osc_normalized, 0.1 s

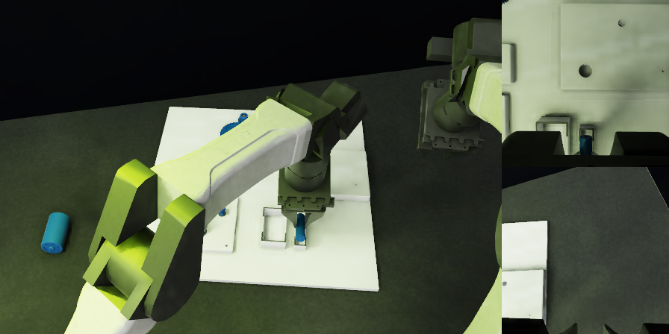R 368 -374 109, 53 -18 -83, -32 -95 0, 30. L 324 -150 45, 29 -8 -95, -25 -97 1, 11. Camera -131 12 717, 65 -12 -75, -19 -98 0

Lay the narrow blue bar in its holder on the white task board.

[0.000, 0.000, 0.000, 0.000, -0.004, -0.002, 0.19, 0.010, -0.004, -0.009, 0.000, 0.000, 0.000, 1.00]
